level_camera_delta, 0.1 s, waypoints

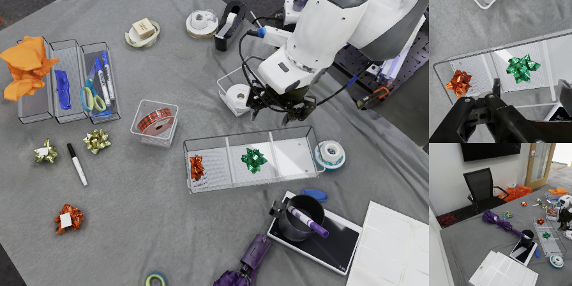R 123 708 417, -22 97 -7, 96 20 -18, 67. Camera 863, 0 89 45, 100 0 0

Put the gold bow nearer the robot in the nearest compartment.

R446503500509482503499
